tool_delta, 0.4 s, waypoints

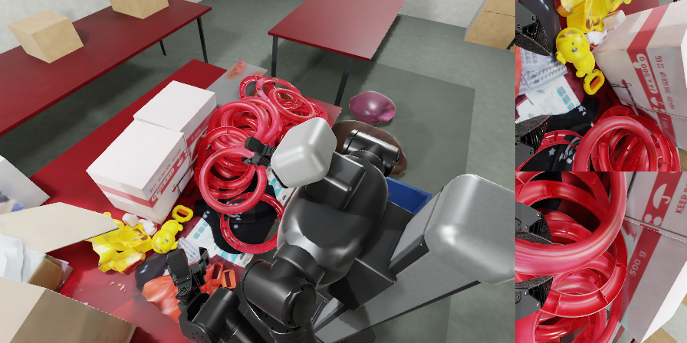R -57 895 801, -58 56 59, 38 -45 81, 41. L -244 909 343, -27 56 78, 93 -6 37, 76. Camera 1104, 0 79 61, 100 0 0

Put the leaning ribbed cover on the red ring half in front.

R453436468527495501482 L538594619483502503489
